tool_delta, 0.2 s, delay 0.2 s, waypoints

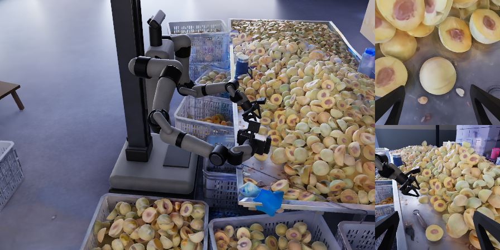R 294 804 1109, 47 3 88, 88 1 -47, 89. L 385 1001 1504, 61 74 -27, -39 -1 -92, 78. Base. Camera 1461, 0 56 83, 100 0 0

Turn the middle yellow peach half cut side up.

R501500499502500501501 L498507507512497485500 B500500500
